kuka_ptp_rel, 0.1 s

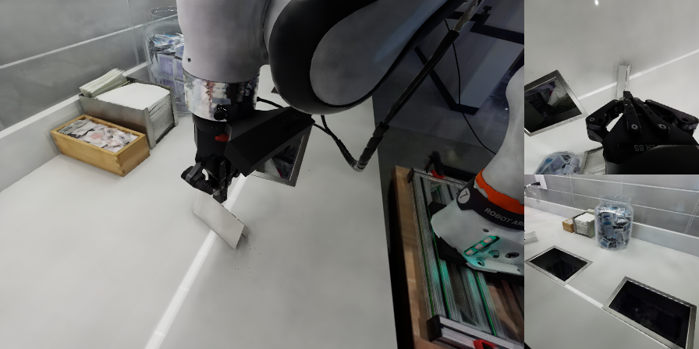R joints 25 12 -1 -123 -2 137 45, 517 234 85, 2 -1 -100, 35 94 0, 4. Camera 381 508 410, 18 -73 -67, -94 -32 11

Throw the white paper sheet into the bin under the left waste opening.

PTP_REL {A1 -0.08, A2 0.69, A3 0.04, A4 -0.07, A5 0.08, A6 0.63, A7 0.08}
GRIP(44.1)
